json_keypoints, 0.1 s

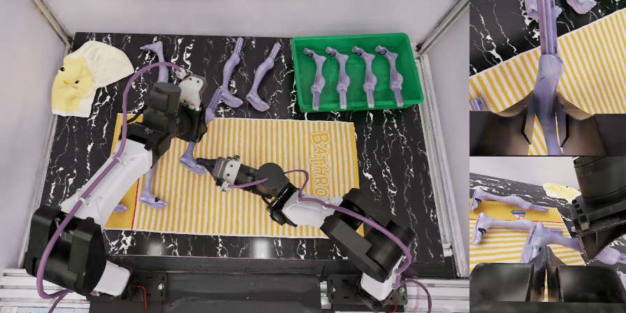R 302 122 129, 33 94 3, 89 -32 33, 0. L 403 131 112, 56 -43 -70, -43 -88 20, 27. Camera 63 40 911, 31 0 -95, 1 -100 1
{"right": {"points": [262.8, 8.7, 126.3, 293.1, 125.2, 126.2, 310.9, 118.9, 132.7]}, "left": {"points": [335.7, 182.8, 196.3, 393.2, 110.1, 116.6, 413.1, 151.0, 107.2]}}

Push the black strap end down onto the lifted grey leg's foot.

{"right": {"points": [278.0, -2.9, 128.3, 306.4, 114.1, 129.3, 324.3, 108.0, 135.7]}, "left": {"points": [335.9, 181.3, 198.3, 400.7, 121.0, 116.7, 409.1, 138.8, 112.7]}}
